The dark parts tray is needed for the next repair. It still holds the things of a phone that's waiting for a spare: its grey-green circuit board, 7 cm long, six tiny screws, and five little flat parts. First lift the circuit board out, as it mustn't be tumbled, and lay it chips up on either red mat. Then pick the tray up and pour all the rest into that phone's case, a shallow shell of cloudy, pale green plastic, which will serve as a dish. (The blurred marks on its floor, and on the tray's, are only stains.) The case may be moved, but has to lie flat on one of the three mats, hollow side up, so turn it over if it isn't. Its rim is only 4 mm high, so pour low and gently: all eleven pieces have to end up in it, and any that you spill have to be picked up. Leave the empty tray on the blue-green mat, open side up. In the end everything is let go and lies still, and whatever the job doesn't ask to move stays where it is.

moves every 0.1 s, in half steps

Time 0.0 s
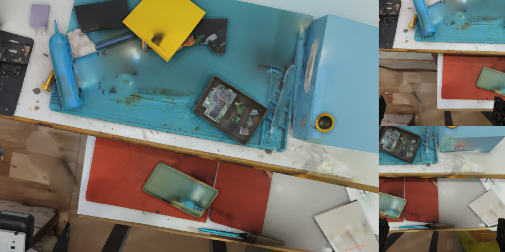C599 R539636177510587548598500480094 L443635195508588547599500484094

R500508514500508500460
R501516530500518500460
R486542559494526503460
R472568584489530504471
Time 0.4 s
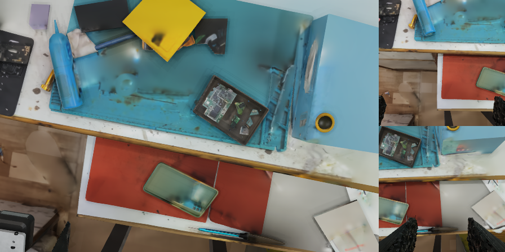C599 R537639182511588546597501476038 L443635195508588547599500484094

R457590603483532507480
R452598610479534508495
R448598611479534508500
R446594609479534508500
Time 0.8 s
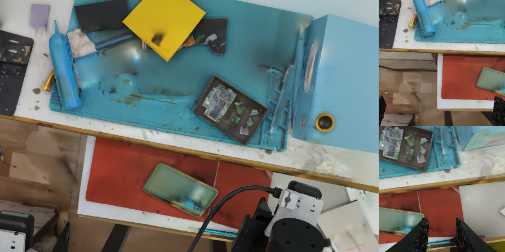C599 R527657198509595530594501467026 L443635195508588547599500484094

R446582609483534507500
R446576609485532507500
R447582603483530507500
R448588595481526505500
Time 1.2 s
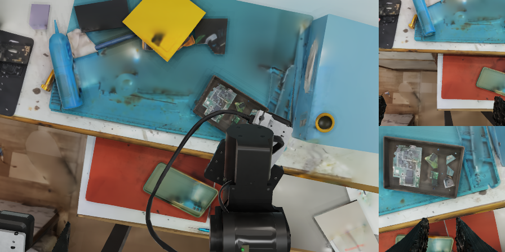C599 R518672218508598521590502456026 L443635195508588547599500484094

R458582570483522505500
R464570549482516503500
R472554527484512503500
R476544523486510502500
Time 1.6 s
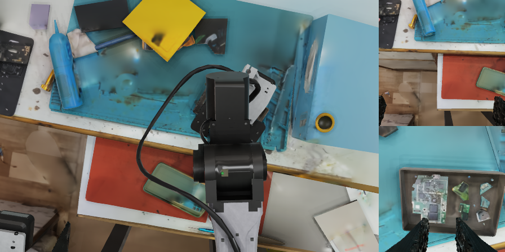C599 R513684231507598517586502450026 L443635195508588547599500484094

R475542510486508502500
R477544506484506503500
R481534493486504502500
R483522487486502502500
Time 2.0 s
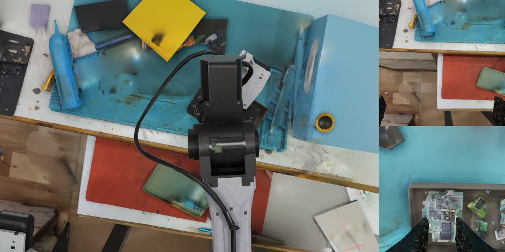C599 R511688235507599516585503448026 L443635195508588547599500484094

R486512480488502500500
R488510480488502500500
R488512478488500500500
R490512479488500500500
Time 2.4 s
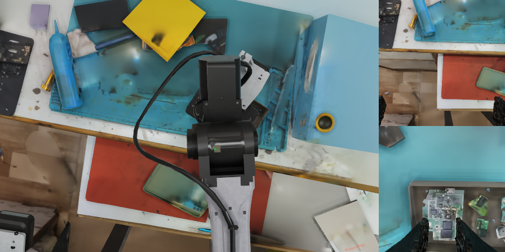C599 R511689234507599515585502447026 L443635195508588547599500484094

R491510481490500500500
R494508487492500499500
R498504490
hold
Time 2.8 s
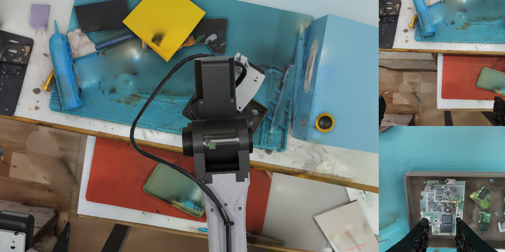C599 R510690232507599510585500448026 L443635195508588547599500484094

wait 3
R499506506502500502500
R498512511504500501500
R497520507
R498528502500500500500
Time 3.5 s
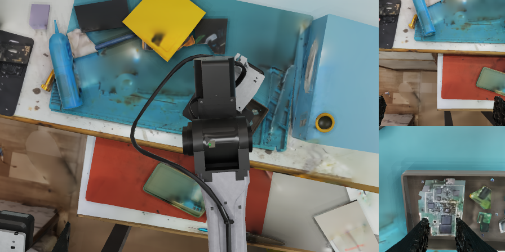C599 R510692232507599509585499447026 L443635195508588547599500484094

R498522502
R497506509
R498504511
R497504509
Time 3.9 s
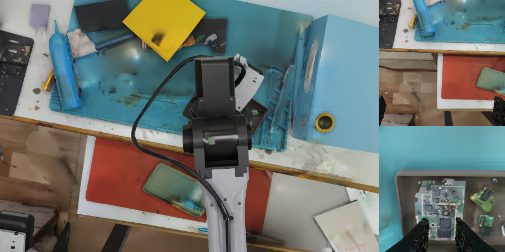C599 R510693231507599508585499447026 L443635195508588547599500484094

R497504509
R497504509
R497504507
R497502505
R498498502
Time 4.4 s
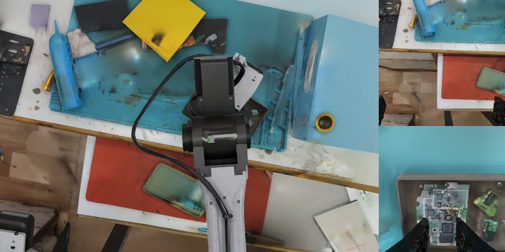C599 R509694232507599509585499447026 L443635195508588547599500484094

R498496502
R500494500
R500492500
R500494500
R500494500
R500494500
R500494500
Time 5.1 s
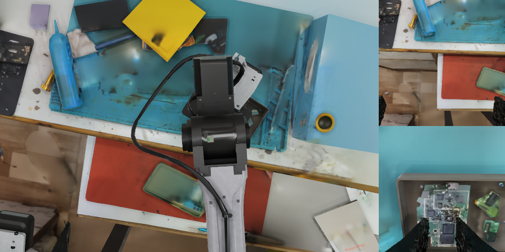C599 R509695232507599509585499448026 L443635195508588547599500484094

R500494500502500500529
R500494500502500500529
R500494500502500500516
R500492502
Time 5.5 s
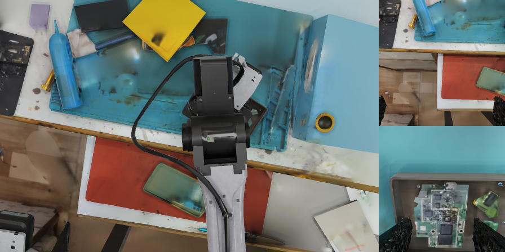C599 R509695232507599509585499448055 L443635195508588547599500484094

R500492502
R500492502
R500496502
R498500502
R498504502
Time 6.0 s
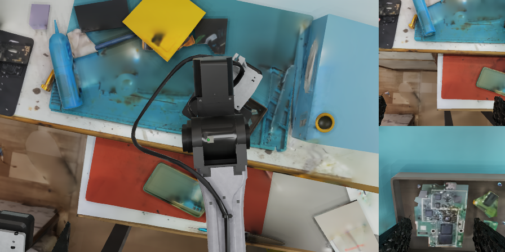C599 R509695232507599509585499447055 L443635195508588547599500484094

R498508502
R498510502
R498510502
R497510505
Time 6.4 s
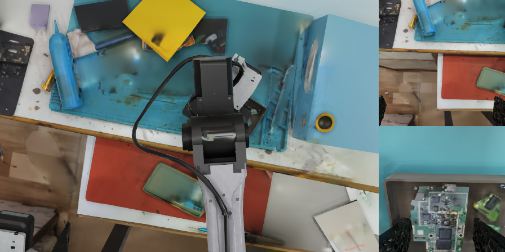C599 R509697232507599509585499447055 L443635195508588547599500484094

R497508505
R497504505
R496504503
R496504503
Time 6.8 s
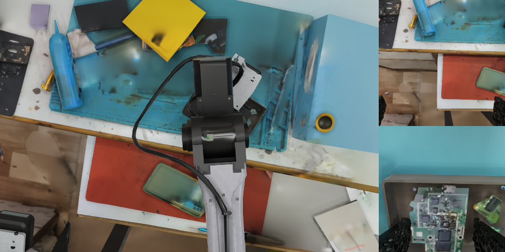C599 R509697232507599509585499447055 L443635195508588547599500484094

R496504503
R496504503
R499504504
R498504502
R498504502
R498504502
R498504502
R498504502
R498504502
R498504502
R498504502500500500495
R498504502500500500495
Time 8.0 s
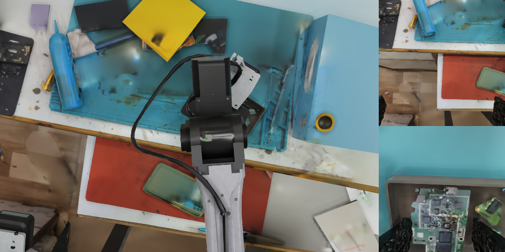C599 R509697233507599511585500448052 L443635195508588547599500484094

R502504498498500500494
R507504495496500501494
R507504493496500501494
R507504493496500501494
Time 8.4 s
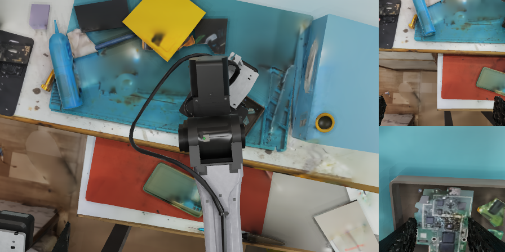C599 R508697233507599512585500448045 L443635195508588547599500484094

R507504495496500501494
R507502495496500501495
R504502497496500501495
R502492489494500501507
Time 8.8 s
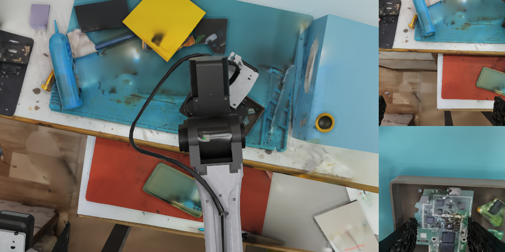C599 R508697233506599512585500448045 L443635195508588547599500484094

R503482485492500499500
R503472485492500499500
R504466489
R504468497496500499500
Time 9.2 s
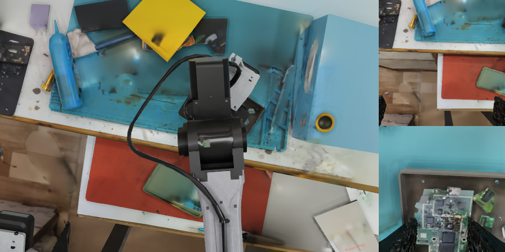C599 R508692233506599511585501448045 L443635195508588547599500484094

R504474501498500500500
R504488501
R505506495494500499500
R505514493492500499500
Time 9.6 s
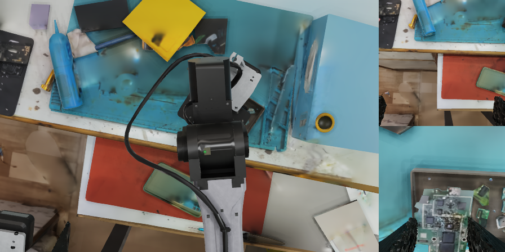C599 R508687233506599513585502448045 L443635195508588547599500484094

R505516495494500499500
R506516497494500499500
R506514499
R506514499
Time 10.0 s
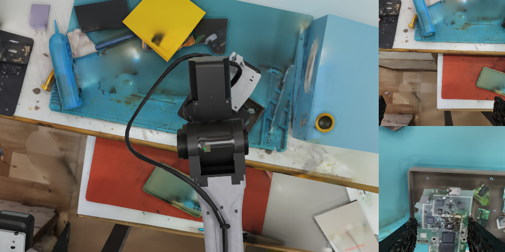C599 R508689233506599511585501448045 L443635195508588547599500484094

R506508499
R504500497
R502496500
R500496500
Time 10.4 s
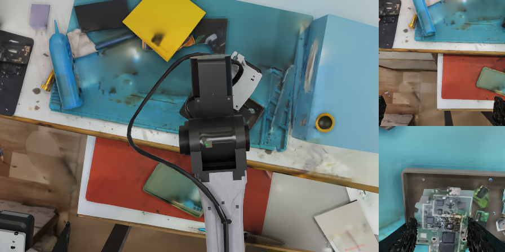C599 R508690233506599510585500448045 L443635195508588547599500484094

R500496502
R500496502
R500496502
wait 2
R501484496
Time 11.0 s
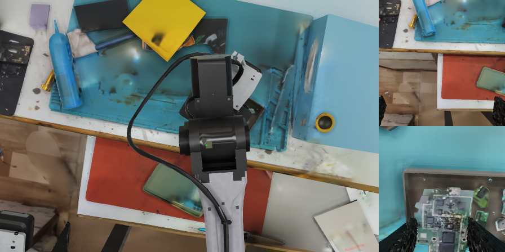C599 R508689233506599510585500448045 L443635195508588547599500484094

R503468491500496500500
R514450473506492499500
R524440453510488498500
R543444409510486498500
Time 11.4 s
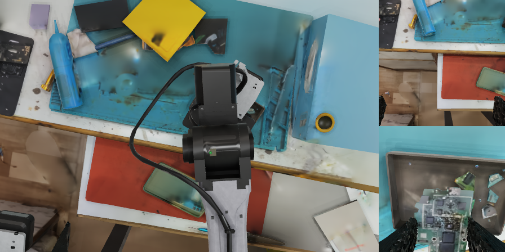C599 R511688226506600505587497451045 L443635195508588547599500484094

R555434397522484500500
R557454388525486502500
R554484393525486502500
R541520411520488500500
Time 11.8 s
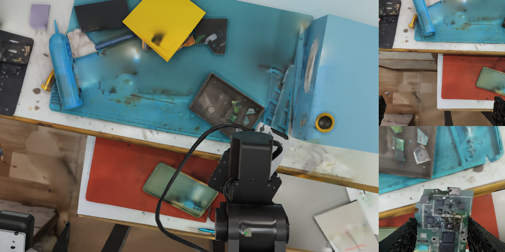C599 R521683202506600507589497455045 L443635195508588547599500484094

R533542425516488501500
R523542455516490501500
R516536475518494501500
R511532492520494500500
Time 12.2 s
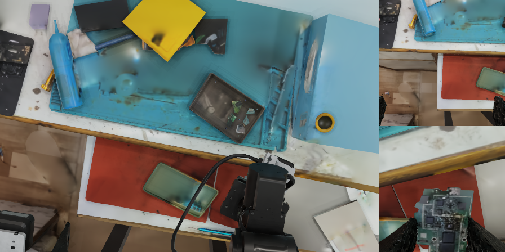C599 R525692190506600506591497458045 L443635195508588547599500484094

R508534497518496501500
R506538499516496501500
R504542501516498499500
R501538504514498500500
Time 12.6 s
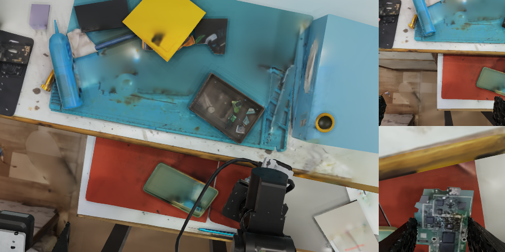C599 R526701187506600506591498459045 L443635195508588547599500484094

R499534506514498500500
R499524508512500500500
R499522506510500500500
R497520507508500501500
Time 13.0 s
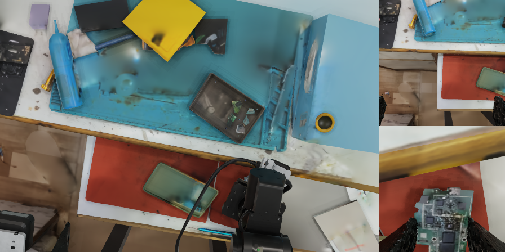C599 R527704187506599508591498460045 L443635195508588547599500484094

R497522505506500501500
R498524500
R497528494
R497526492
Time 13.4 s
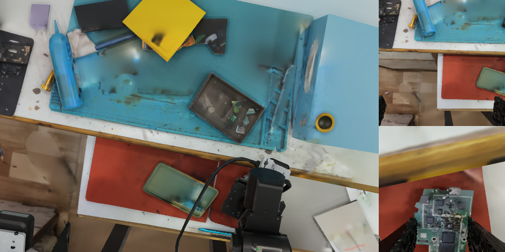C599 R527706187506599510591498459045 L443635195508588547599500484094

R497520494
R496514499
R496514501
R496514499
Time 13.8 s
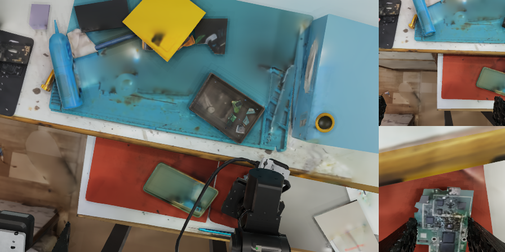C599 R527707187506599510591498459045 L443635195508588547599500484094

R498510498
R498506500
hold
hold
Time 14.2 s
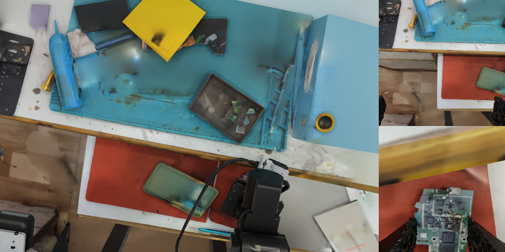C599 R526708187506599511591499460045 L443635195508588547599500484094

hold
hold
hold
R500500498498500500540
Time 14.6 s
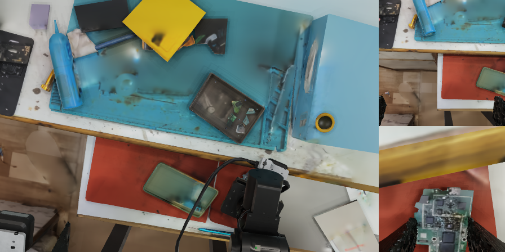C599 R526708187505599511591499460053 L443635195508588547599500484094

R500500498498500500540
R500500498498500500531
R500500498498500500510
R500500500498500500505
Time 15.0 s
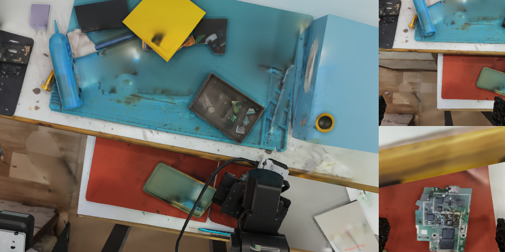C599 R526708187505599511591499460093 L443635195508588547599500484094

hold
hold
R500496502
R499478494496498501500
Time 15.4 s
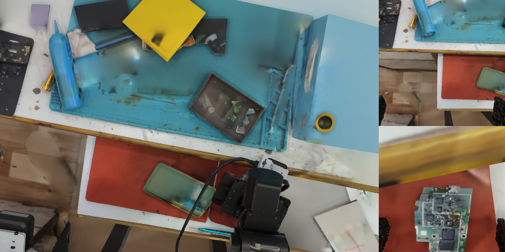C599 R526709186505599510591499460093 L443635195508588547599500484094

R497460484492496501500
R494438487494480501500
R490420492500466500500
R475410498508440501500
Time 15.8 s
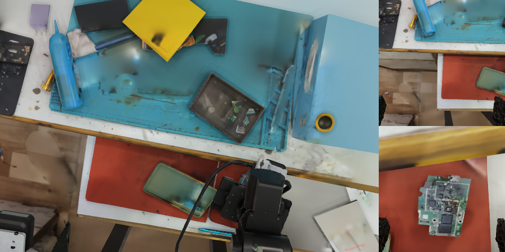C599 R526703186504600507595499468093 L443635195508588547599500484094

R458406501514418502500
R441418502514406502500
R423430501514400502500
R415444501515398503500
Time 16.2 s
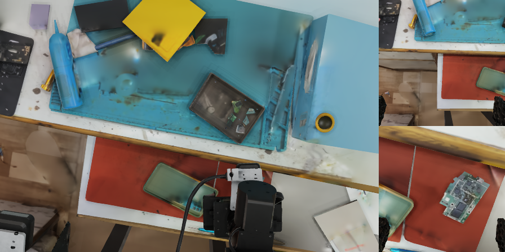C599 R518694186498599513600500510093 L443635195508588547599500484094

R413452501517398505500
R411460503519400505500
R408468506521400506500
R408482508522404508500
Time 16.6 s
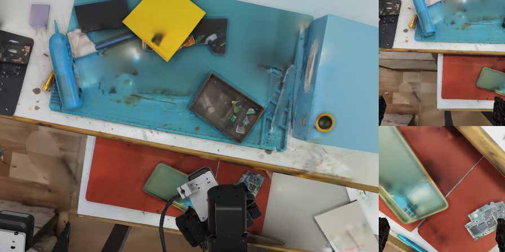C599 R505692185489598514584502555093 L443635195508588547599500484094

R410492510522408510500
R419514510520420509500
R422534510518428509500
R440554496507448507500
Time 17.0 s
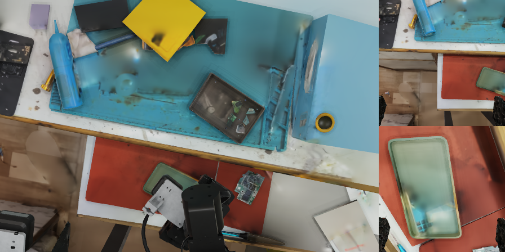C599 R495695186480597514558500582093 L443635195508588547599500484094

R455562488499462504500
R470540491501478504500
R477520498503486504500
R482504503505492505500
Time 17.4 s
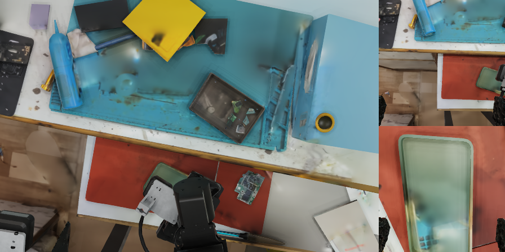C599 R492701184479597511549501587093 L443635195508588547599500484094

R484502501505492505500
R486502498503494504500
R485502497503494504500
R487502496
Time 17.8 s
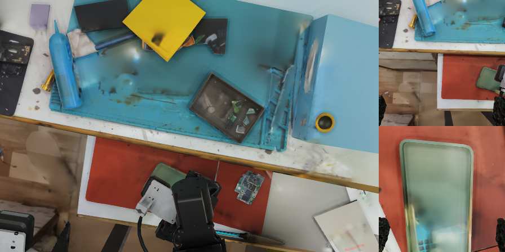C599 R491701185478597511547501588093 L443635195508588547599500484094

R491502497
hold
hold
hold
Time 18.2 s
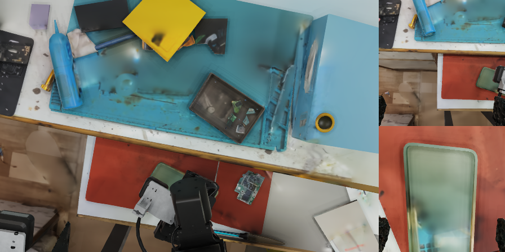C599 R490701185477597511546501589093 L443635195508588547599500484094

hold
R496506511504498501500
R492514524511498504500
R492524524511498502500
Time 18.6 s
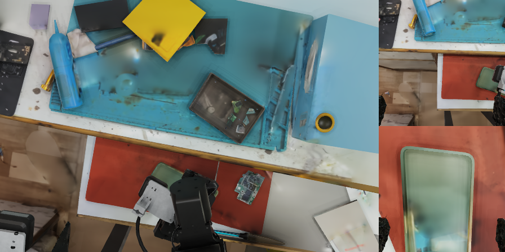C599 R490702186476596514546499589093 L443635195508588547599500484094

R497534517506500501500
R497538509
R501540504498500498500
R503530493494500499500
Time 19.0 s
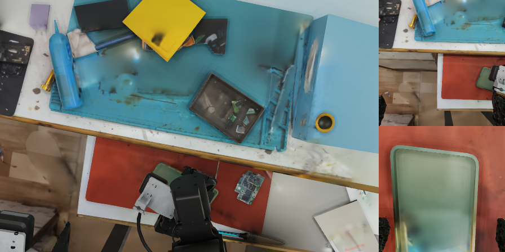C599 R489707186476596515545498589093 L443635195508588547599500484094

R504520487491500497500
R504512487491500497500
R504510489494500499500
R503508491
R503508493
R503508493
R503508493
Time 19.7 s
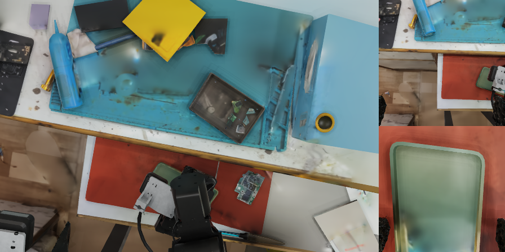C599 R489708186476596513545499589093 L443635195508588547599500484094

R503508493
R503506495
R504502497
R502502498
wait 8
R502500498498502498495
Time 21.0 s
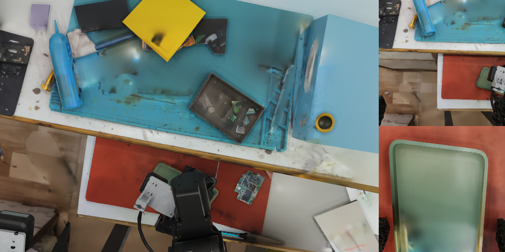C599 R489709185476596512545500589092 L443635195508588547599500484094

R502500498498502498495
R502500500500502498490
R504500501500502498490
R504500501500502498490
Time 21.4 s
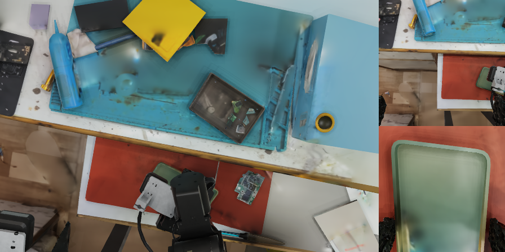C599 R489709185475596512545501589080 L443635195508588547599500484094

R504500499500502498490
R502500500500500498490
R502500500500502498490
R504500499500502498490
